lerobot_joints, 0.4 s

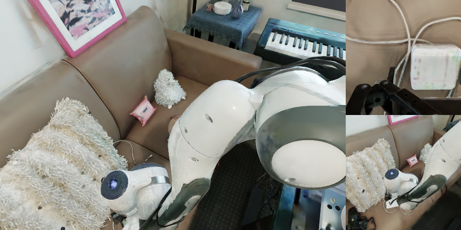R joints 2 81 19 -79 -42 153 70, 595 221 56, 0 1 -100, 47 88 1, 88. Camera 405 269 862, 29 -52 -80, -88 -48 0
{"j1.pos": 1.7, "j2.pos": 80.5, "j3.pos": 19.1, "j4.pos": -78.7, "j5.pos": -41.6, "j6.pos": 152.6, "j7.pos": 70.3, "grip.pos": 100}

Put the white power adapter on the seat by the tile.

{"j1.pos": 3.3, "j2.pos": 83.5, "j3.pos": 19.1, "j4.pos": -74.1, "j5.pos": -41.0, "j6.pos": 151.3, "j7.pos": 70.5, "grip.pos": 100}
